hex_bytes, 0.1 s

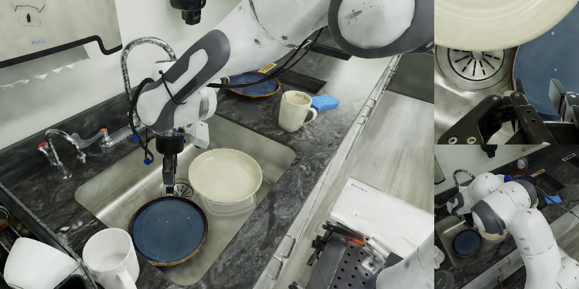R -103 599 529, 0 97 -26, 3 -26 -96, 35. Camera 542, 3 64 77, 100 -5 0

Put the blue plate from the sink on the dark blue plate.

7FF7FC8088057FE8089AC
